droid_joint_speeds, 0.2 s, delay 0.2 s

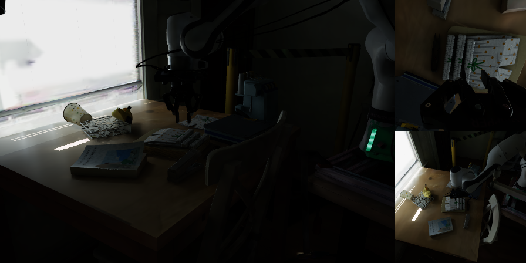R joints 60 35 -19 -101 15 132 87, 478 450 106, -2 -1 -100, 79 61 -2, 38. Camera -438 1104 449, 75 -58 -33, -62 -79 0

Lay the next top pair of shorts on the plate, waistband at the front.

[0.01, 0.00, 0.00, -0.01, 0.00, 0.01, 0.02, 0.57]
